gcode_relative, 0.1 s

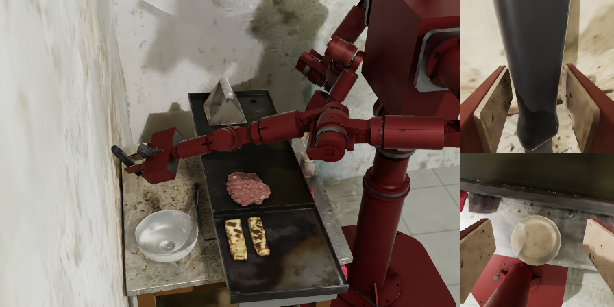R 245 -53 120, 43 7 -90, 18 -98 1, 59. L 765 33 171, 83 -34 -44, -25 -94 25, 31. Camera 685 1262 1143, -12 -78 -61, -99 15 0

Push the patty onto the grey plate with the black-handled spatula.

T1 G91 G1 X0.0 Y0.0 Z0.0 A0.0 B0.0 C0.0 S57.8
T2 G91 G1 X0.0 Y0.0 Z0.0 A0.0 B0.0 C0.0 S0.0
